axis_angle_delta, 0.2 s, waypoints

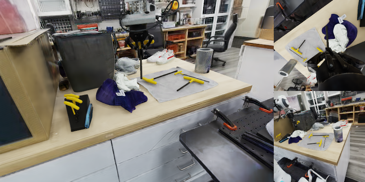R 508 280 209, 4 -8 -100, 50 87 -5, 11. Camera -104 561 374, 82 -33 -47, -40 -91 -6

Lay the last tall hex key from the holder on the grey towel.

position: 0.3 -12.7 -6.3; rotation: 0.68 0.55 -0.48 27.8; gripper: 0.0
